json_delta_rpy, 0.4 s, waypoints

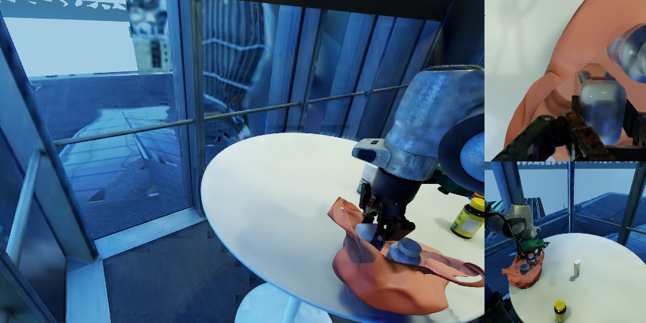R 444 121 82, 0 1 -100, -89 45 0, 41. Camera 286 571 459, 73 -47 -50, -52 -86 6

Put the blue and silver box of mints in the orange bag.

{"arm": {"position": {"x": -2.2, "y": -1.6, "z": -1.5}, "rotation": {"roll": -0.4, "pitch": 0.5, "yaw": 0.0}, "grip": 0.62}}
